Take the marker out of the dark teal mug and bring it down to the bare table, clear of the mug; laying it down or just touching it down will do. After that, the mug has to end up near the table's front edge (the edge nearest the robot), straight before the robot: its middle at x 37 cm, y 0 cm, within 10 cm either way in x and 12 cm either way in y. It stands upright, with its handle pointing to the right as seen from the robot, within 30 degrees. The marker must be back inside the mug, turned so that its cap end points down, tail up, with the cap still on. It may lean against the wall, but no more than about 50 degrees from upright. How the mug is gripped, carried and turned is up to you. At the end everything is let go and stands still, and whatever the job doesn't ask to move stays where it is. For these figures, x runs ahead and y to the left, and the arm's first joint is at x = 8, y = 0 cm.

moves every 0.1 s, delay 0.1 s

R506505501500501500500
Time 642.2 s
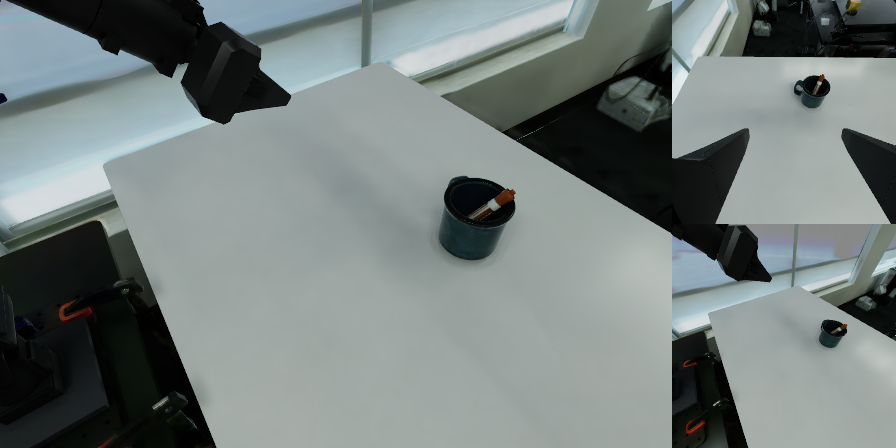C548 R479550343562566541556499417087

R513510502500503501500
R527520505500506502490
R538527507500509502490
R547535509500511502491
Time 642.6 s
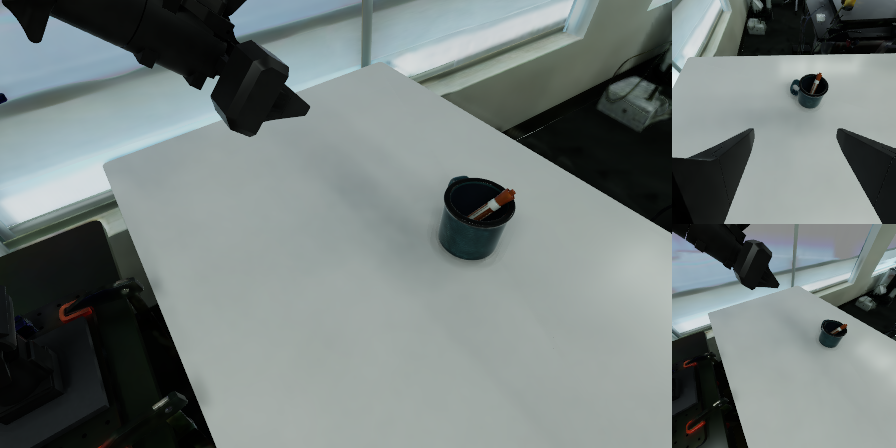C548 R489557345564568536550500413075

R550536510500511502492
R552537510501511502489
R552537509501512502494
R552536510501512501489
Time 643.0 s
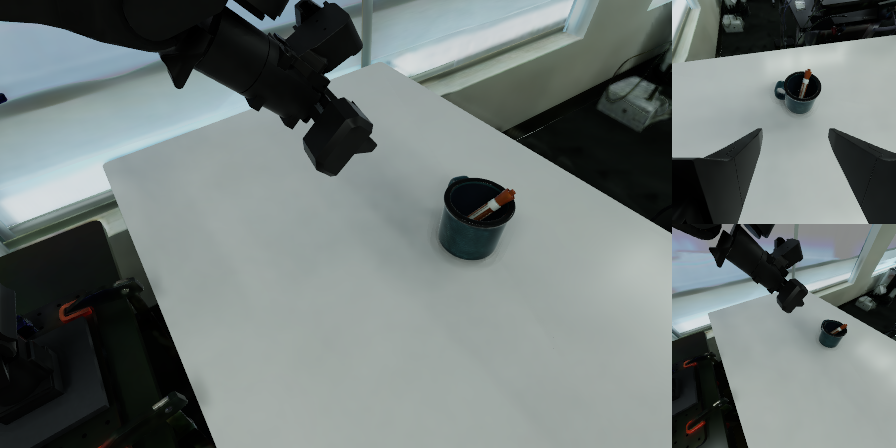C548 R509573349567570526536501407057

R553535509500512501494
R553535510501511501488
R553535510501512501493
R549533509501511501490
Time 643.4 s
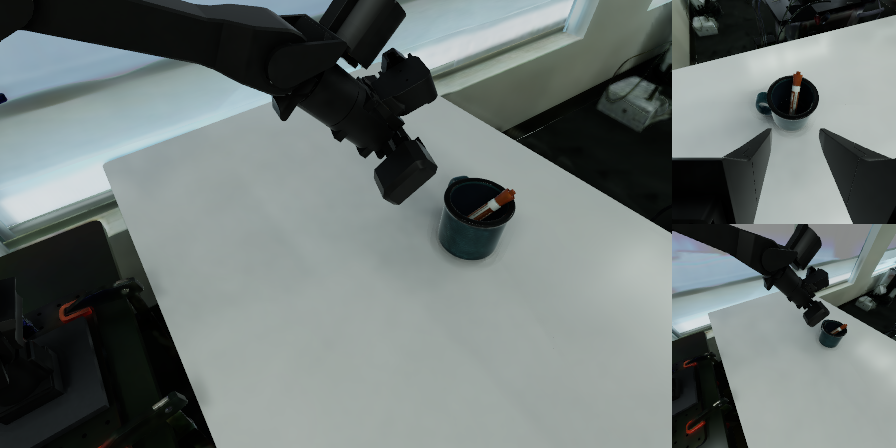C548 R527587352569571517522501402041

R545531509500510501500
R532522506500507500495
R522514504500505500500
R510506502
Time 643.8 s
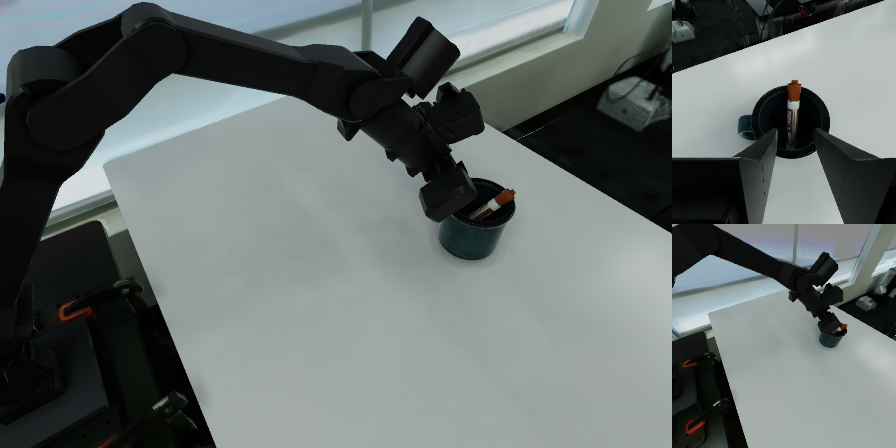C548 R542598355570571508510501401032

R504501501
hold
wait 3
R505505499
R509508501
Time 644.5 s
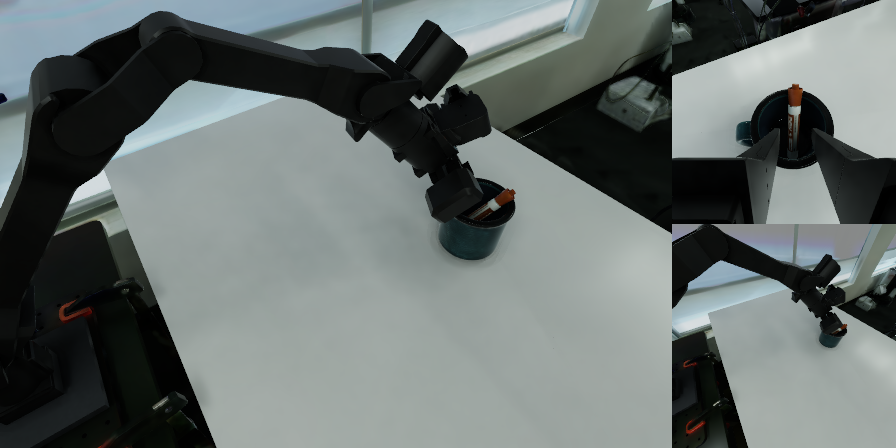C548 R544600356570571507509501400030

R517517501
R522521502
R521520502
R518518501
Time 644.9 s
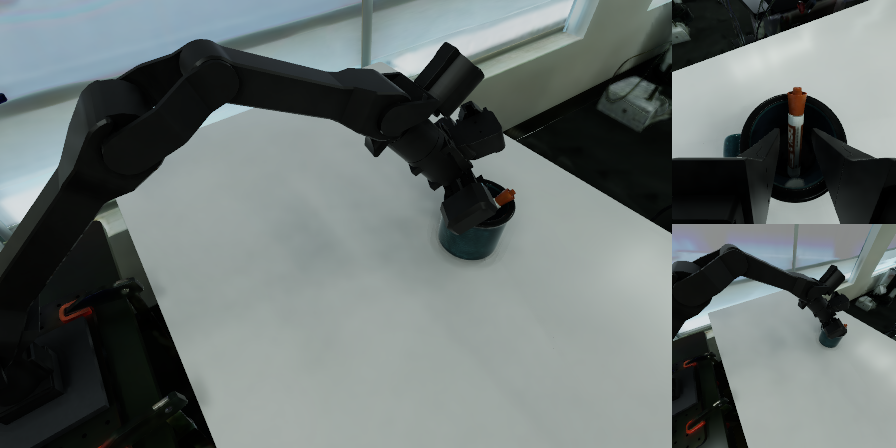C548 R551607356570572507508502400030

R512510501
R507506501
R503502501500500500479
R501500501500500499479
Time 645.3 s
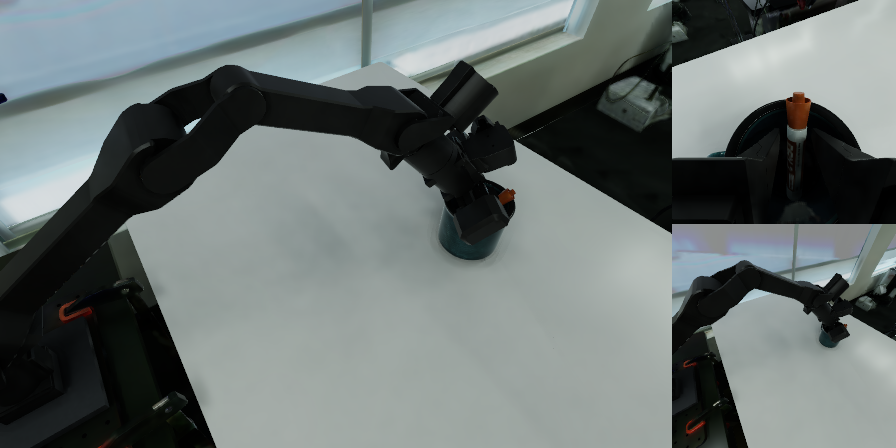C548 R555611356570572507508502400024

R500501500500500500491
hold
hold
hold
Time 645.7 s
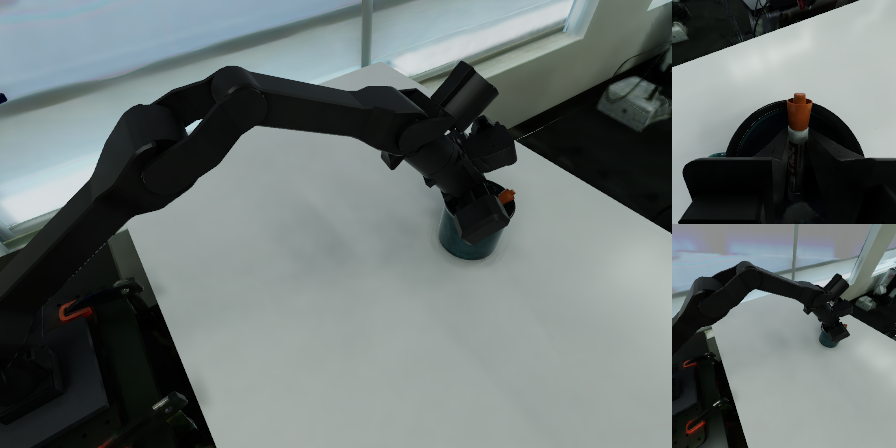C548 R555611356570572507508502400014

R500500500500500500504
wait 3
R501496500
R502492500
R504476500501500499500
R506462500
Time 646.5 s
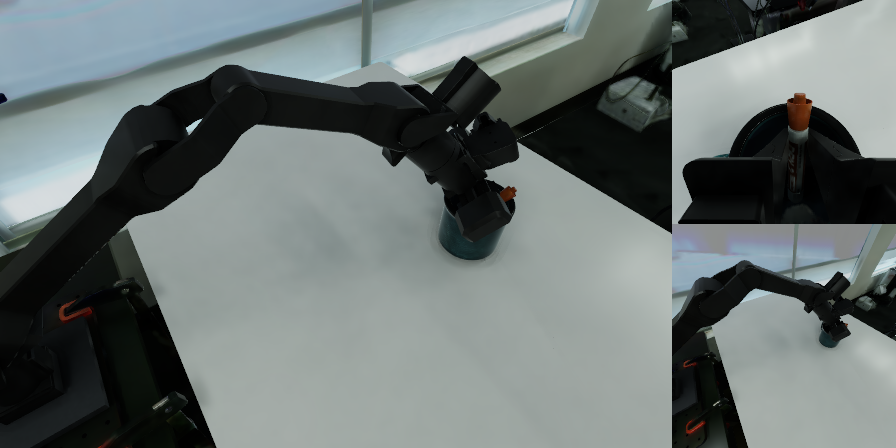C548 R556609356569572507508502400014

R503448498502500495500
R500441496504500492500
R488457484502501500500
R478470474500502508500
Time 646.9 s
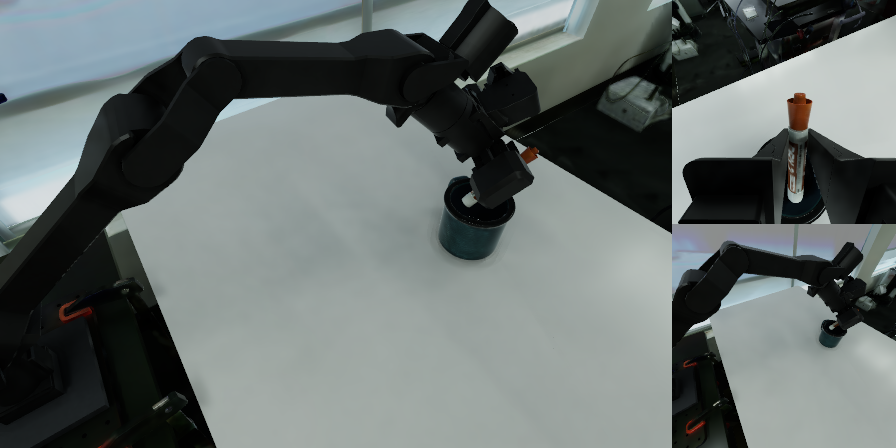C548 R557589355574567509508505400014

R468498464497503519500
R462520460496503526500
R461535460496503529500
R462542460496503529500
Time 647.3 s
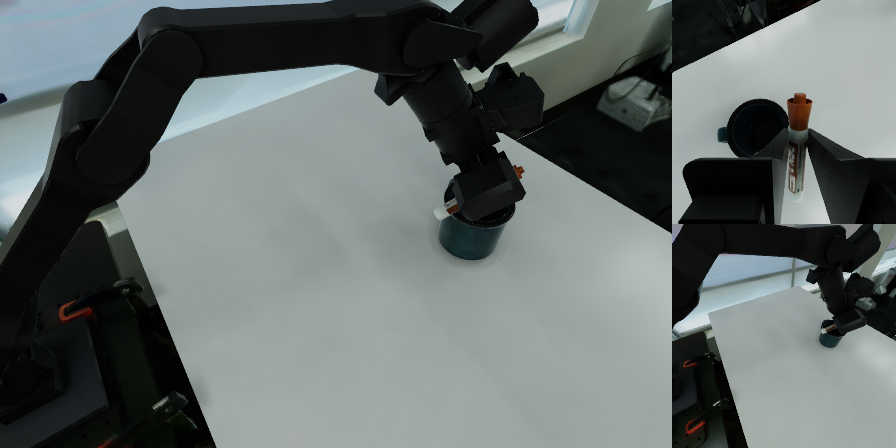C548 R544589341553585503503502400014

R463545462497504528500
R463547462498505528500
R464546463500505525500
R465545463502505522500
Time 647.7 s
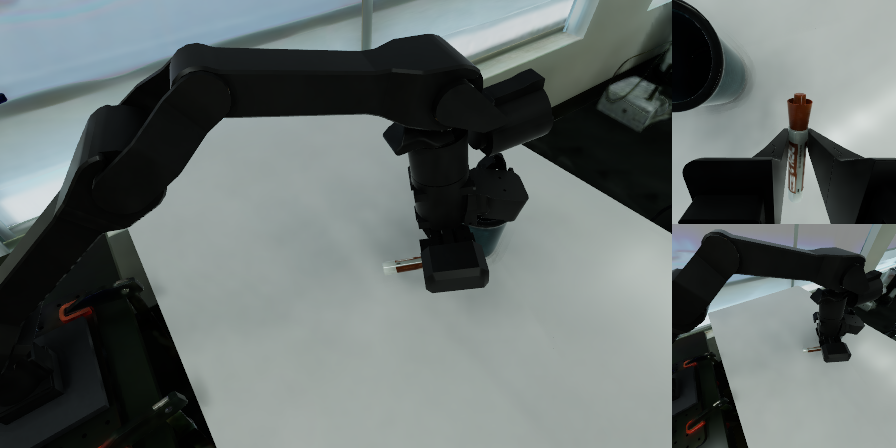C548 R528606325517599498496498400014

R472544471502505517500
R479540478502504513500
R489532489501502507500
R496525495
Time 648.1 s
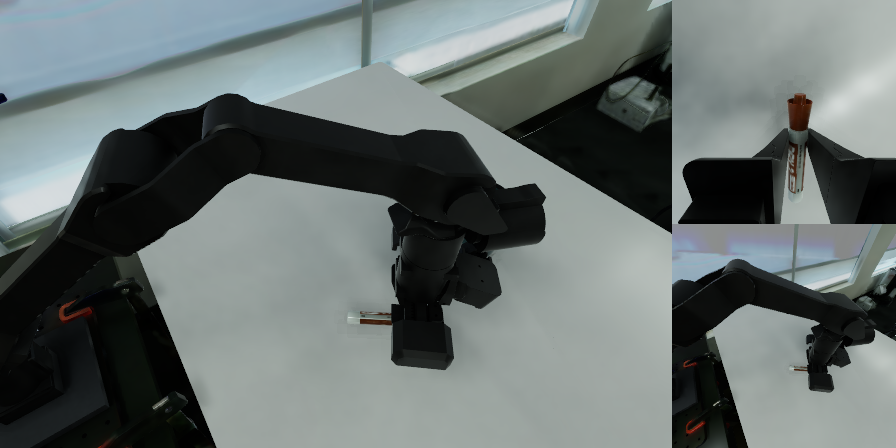C548 R517624313493600500490499401014

R500514499
R501507500
R501502500
hold
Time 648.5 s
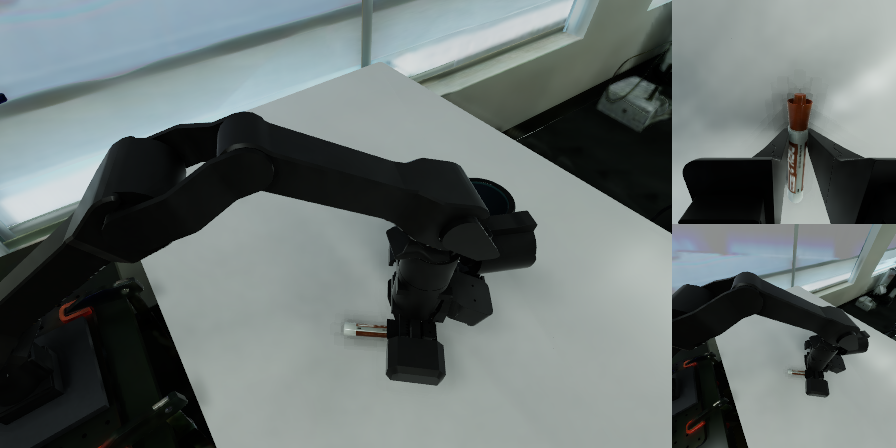C548 R517628313493600500490500401014

hold
hold
hold
R500500500500500500521
R499501500500500500521
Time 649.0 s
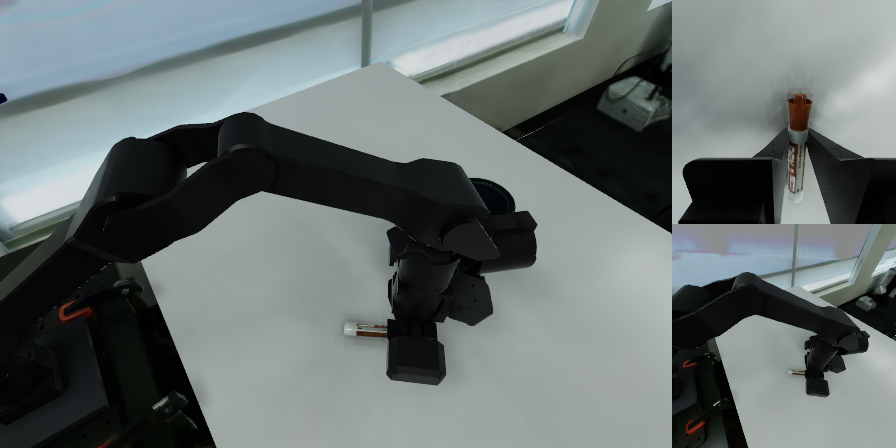C548 R517628313493600500490500401021

R500500500500500500514
hold
hold
hold
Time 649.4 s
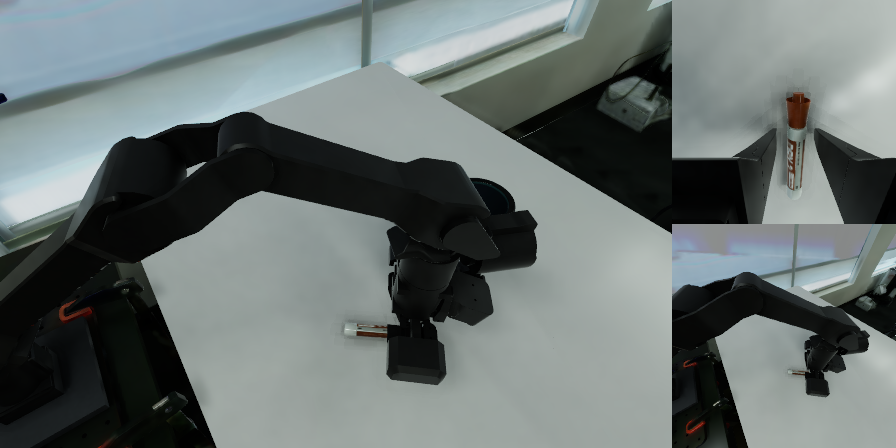C548 R517628313493600500490500401034

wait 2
R500495500
R500490501
R506478507499498495500
R512467512499497491500
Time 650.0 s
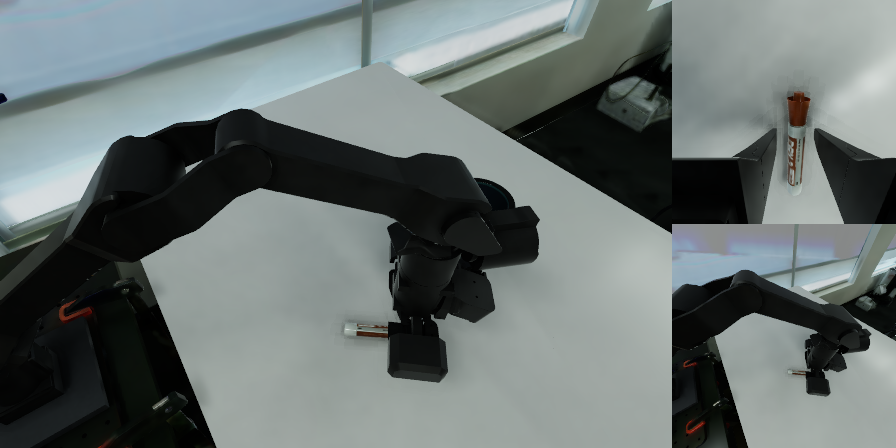C548 R517626314494600500490499400034

R521459525498495483500
R528457534498494476500
R534463541499493471506
R537468544500493469506
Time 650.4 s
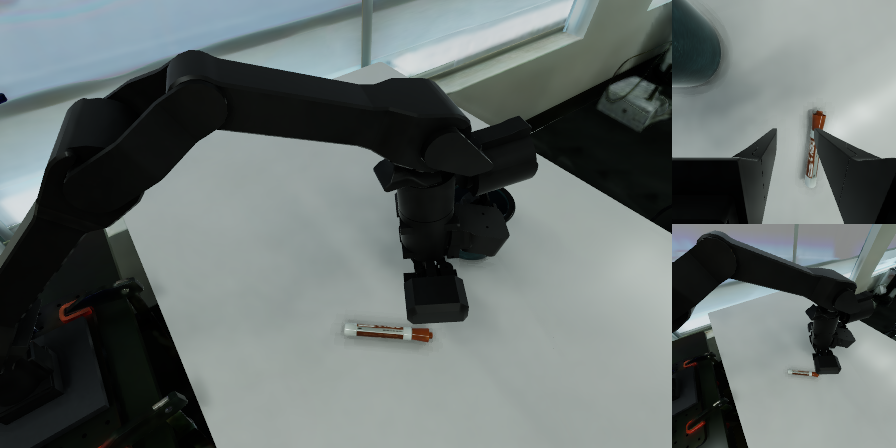C548 R527611325520598498499499400035

R536475543501495470507
R535480542502496471500
R525486531502497479500
R517491520501498486500
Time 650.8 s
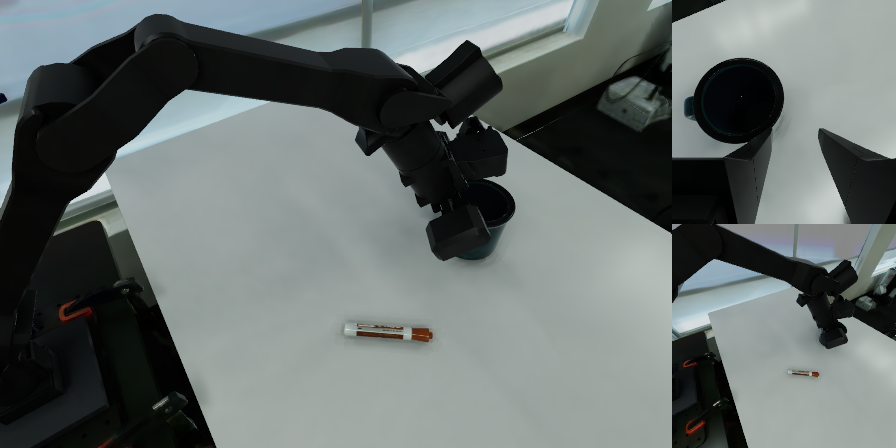C548 R541602342557582503506500400043

R508496508501499493500
R502500503
hold
hold
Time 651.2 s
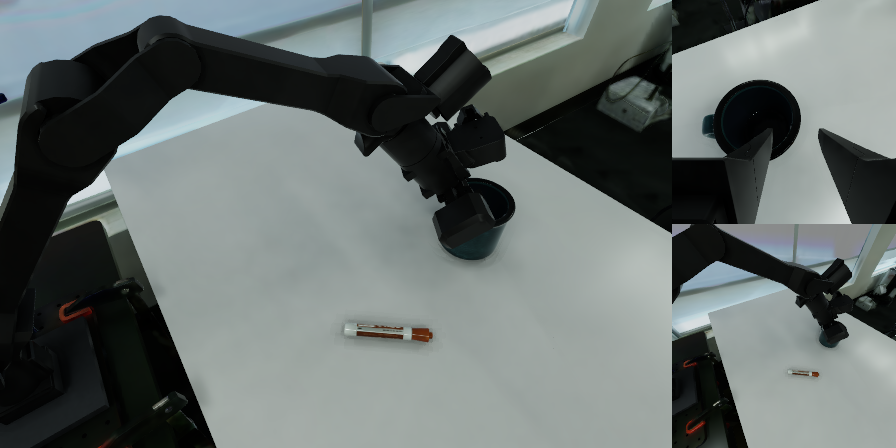C548 R544601345564577505507500400043

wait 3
R504504500
R507508501
R515515500
R519521501
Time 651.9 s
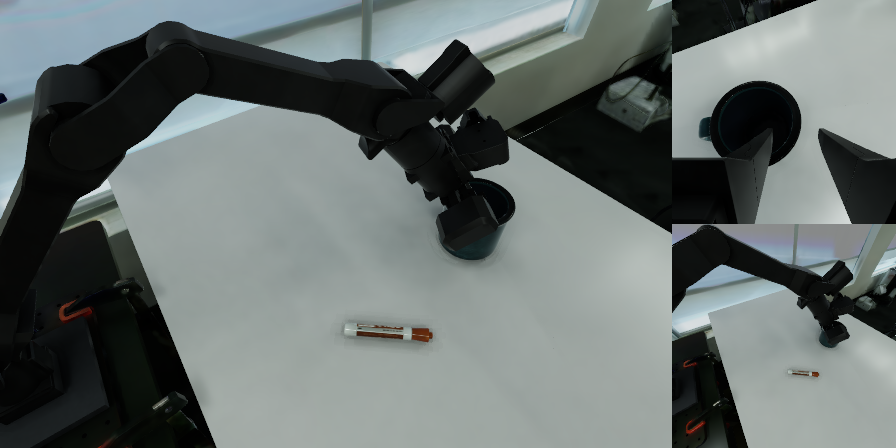C548 R547604345564577505507500400043

R519520501499500500495
R516517502500500500495
R511511501500500500491
R506506501
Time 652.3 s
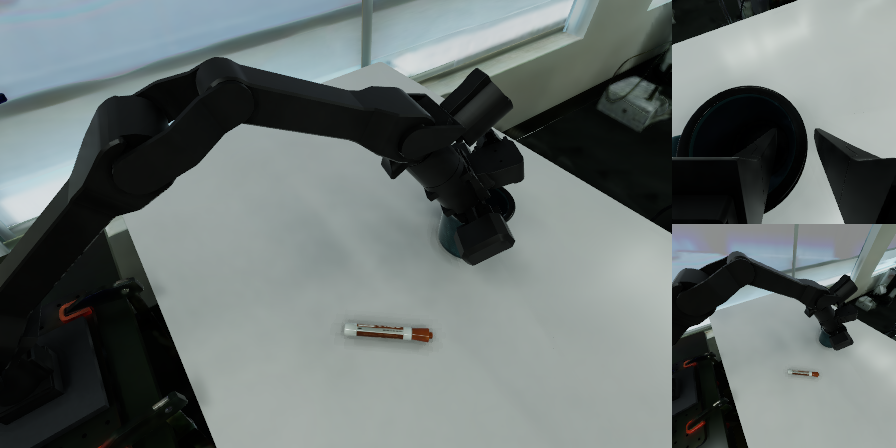C548 R552611346563577504507500400035

R502502501500500500466
R501500500500500500472
R501501499500500500484
R500500500500500500488
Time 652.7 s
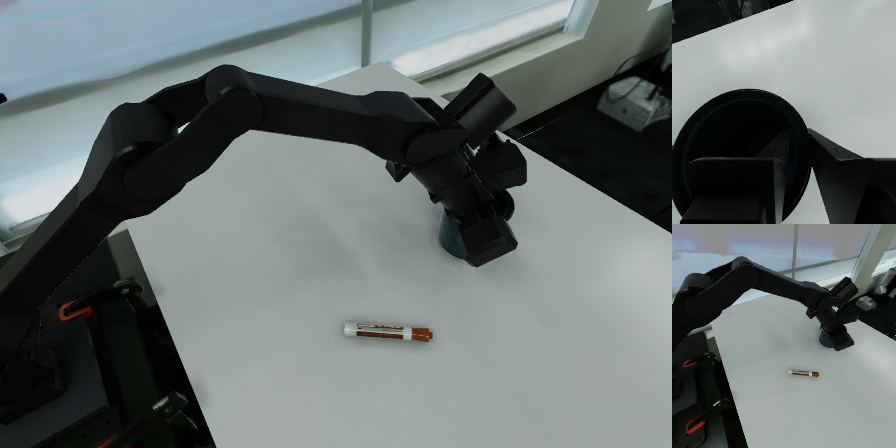C548 R553612346563577505507500400013

R500500500500500500488
R500500499500500500488
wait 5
R500496500
R500492500
R493487498502500503490
R486482496505500506490
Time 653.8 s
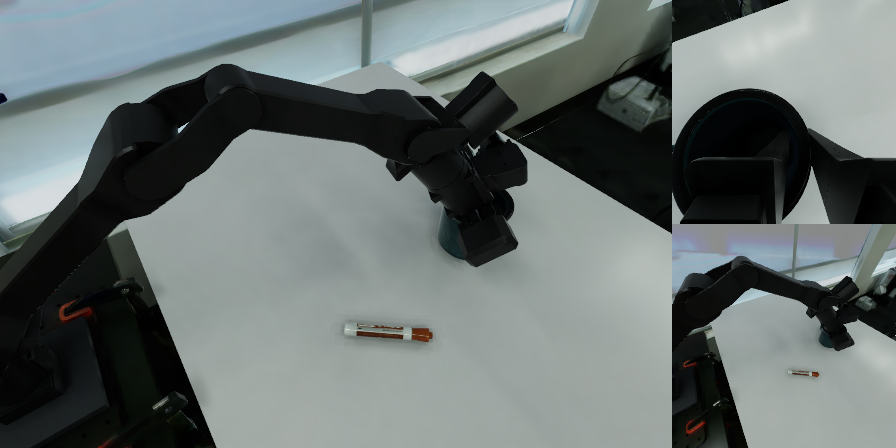C548 R553611346562578505508500400012

R473482490506500508490
R463485487506500508490
R454491485504499505490
R449495484502499501490
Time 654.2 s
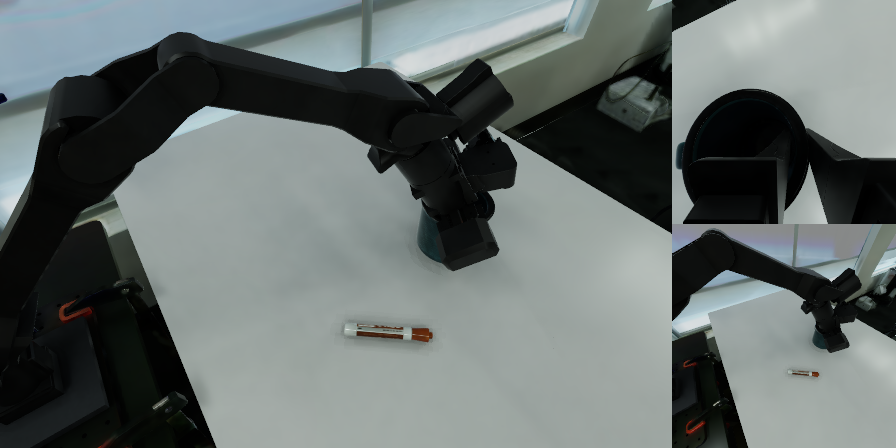C548 R540606341553584509507507400011

R451502484
R456506485
R468510489
R478512493
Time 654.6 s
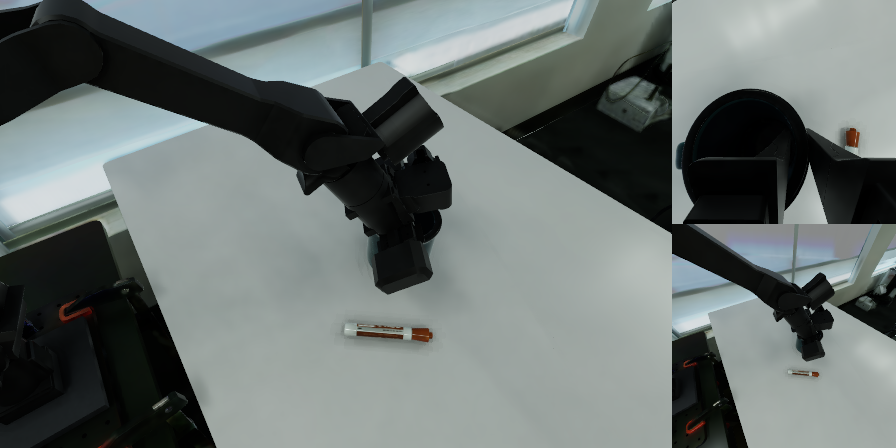C548 R521608334552585510507507401011

R490510497
R498507500
R502503502
R501503501
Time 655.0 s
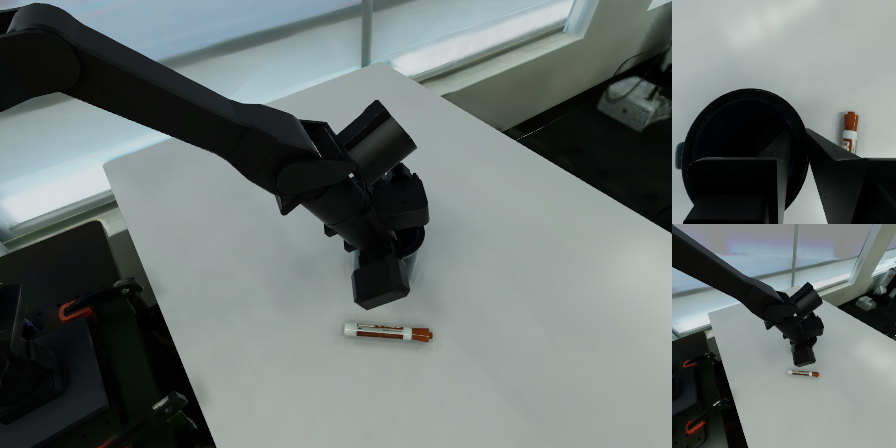C548 R518611332554584511507508401011

hold
hold
hold
hold
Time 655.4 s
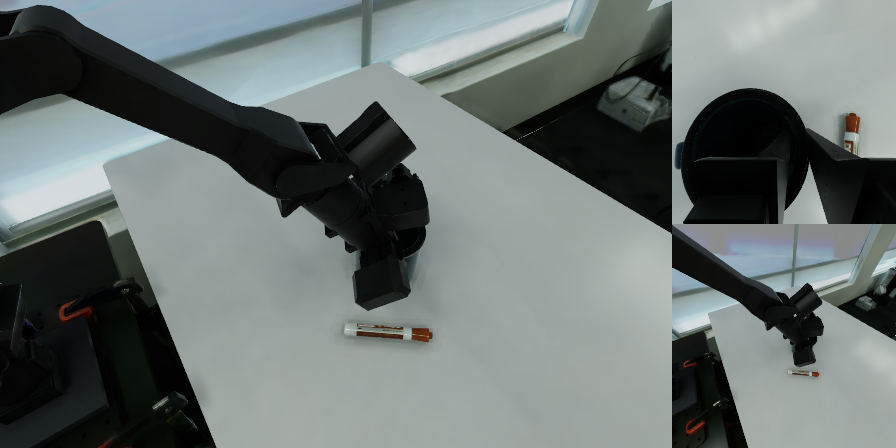C548 R518612333554583511507508401011

R500501501500500501524
R500500501500500501524
R498495500500500500522
R496490499
R489481500499497501500
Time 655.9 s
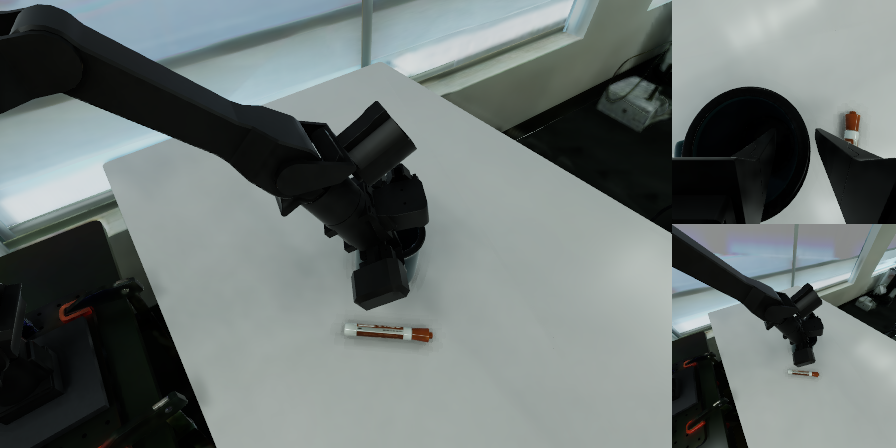C548 R517610332554584511507508401035

R483475501497495503500
R483473507492487507500
R485475513488479510500
R489479517487473512505
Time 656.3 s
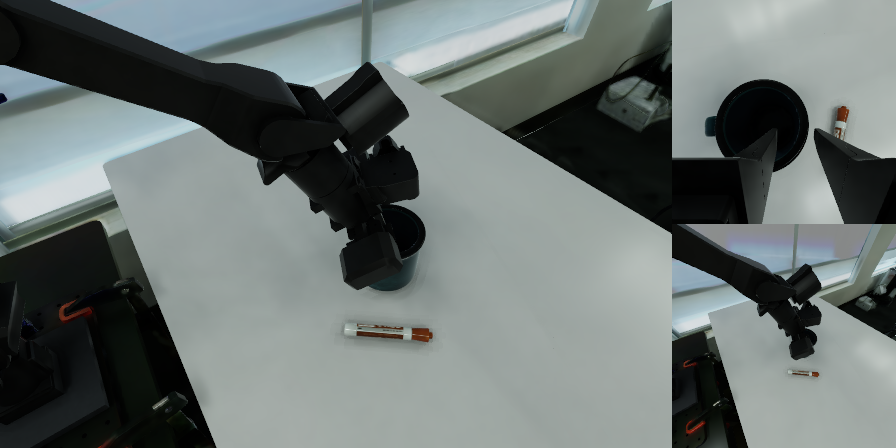C548 R512602334547588511519502402034

R489485519486471514505
R491492520487470514506
R490498520488469515500
R491502518491471514500
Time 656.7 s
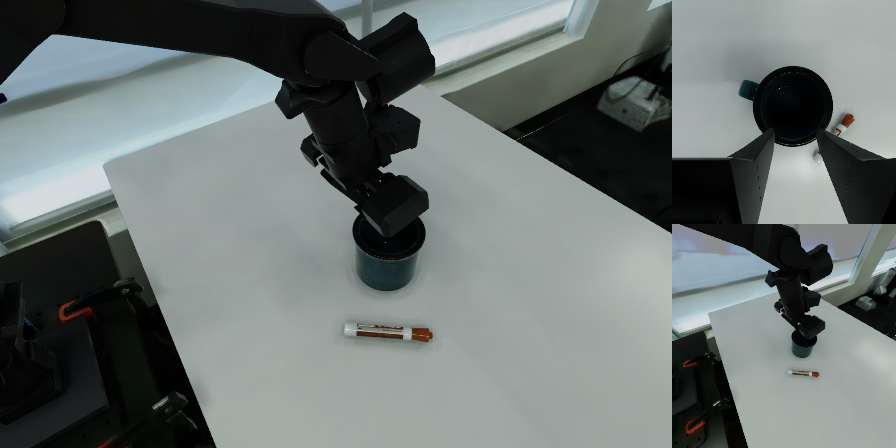C548 R507597343521597508562493422041

R492503517493473513500
R494503513495480510500
R496502509497487506500
R498500504499494503500
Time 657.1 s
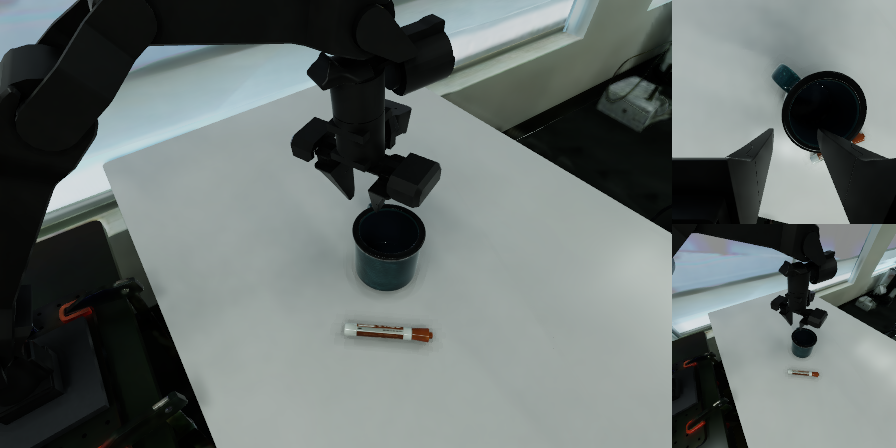C548 R505598347505600505582499442041

hold
hold
hold
hold
